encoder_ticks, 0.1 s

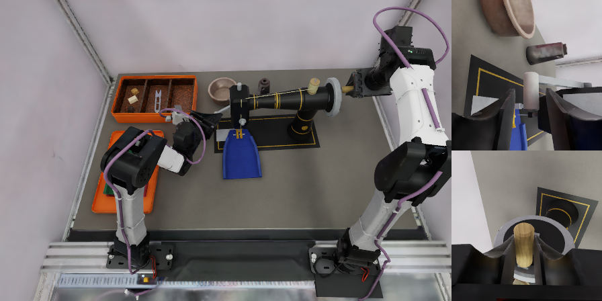R joints -8 109 115 -65 3 80, 466 -341 232, 47 -10 -87, -88 -5 -47, 20. L joints -22 119 46 65 -3 -71, 469 87 81, 93 -33 -16, 3 -37 93, 38. Camera -100 10 858, 49 4 -87, 2 -100 -4
1960,3291,3358,1303,2079,2957,20,1793,3404,2571,2783,2018,1243,38

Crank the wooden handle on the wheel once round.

1959,3282,3350,1287,2080,2955,44,1793,3404,2571,2783,2018,1243,38
